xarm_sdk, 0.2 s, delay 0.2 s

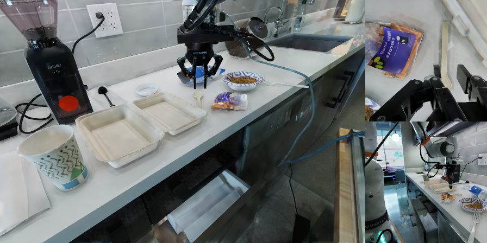R 529 -13 75, 1 0 -100, 82 58 0, 25. Camera 242 450 303, 52 -65 -56, -81 -58 -8
arm.set_servo_cartesian([528.7, -13.4, 74.8, 179.7, 0.3, 125.4])
arm.set_gripper_position(255)

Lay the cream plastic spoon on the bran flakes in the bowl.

arm.set_servo_cartesian([531.1, -13.0, 73.6, 180.0, 0.2, 125.5])
arm.set_gripper_position(260)
